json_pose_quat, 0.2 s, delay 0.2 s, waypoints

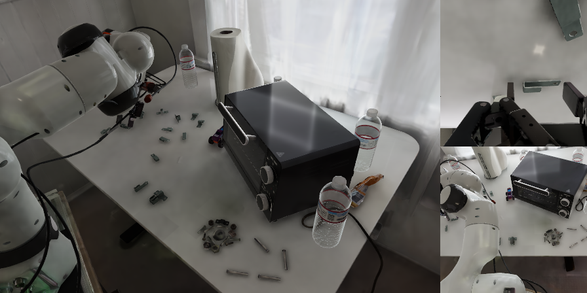R 322 519 15, -51 -31 -81, 47 -88 4, 61. Camera 190 -541 647, 35 70 -62, 86 -51 -9
{"arm": {"position": [0.322, 0.519, 0.015], "rotation": [0.093, 0.923, 0.227, -0.297], "gripper": 0.061}}

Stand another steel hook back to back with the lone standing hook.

{"arm": {"position": [0.324, 0.528, 0.018], "rotation": [0.079, 0.922, 0.242, -0.293], "gripper": 0.060}}
